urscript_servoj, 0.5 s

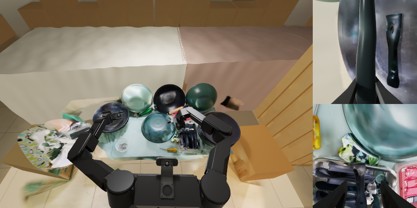R joints -78 25 89 -65 -68 58 68, 506 -118 150, -2 10 -99, 99 16 0, 47. L joints 59 -55 -62 68 2 -31 -28, 602 471 166, 73 19 -65, -63 -17 -76, 20. Camera -107 37 1171, 64 2 -77, 2 -100 -1
servoj([-1.3656, 0.4428, 1.5578, -1.1287, -1.1936, 1.0201, 1.1837]) # right
rq_move(135) # right
servoj([1.0298, -0.9578, -1.0886, 1.1815, 0.0283, -0.5484, -0.4930]) # left
rq_move(203) # left

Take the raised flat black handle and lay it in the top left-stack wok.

servoj([-1.3406, 0.5064, 1.5770, -1.1204, -1.0599, 1.0667, 1.1438]) # right
rq_move(134) # right
servoj([1.1310, -0.8116, -1.1205, 0.7289, -0.0166, -0.6235, -0.2965]) # left
rq_move(255) # left
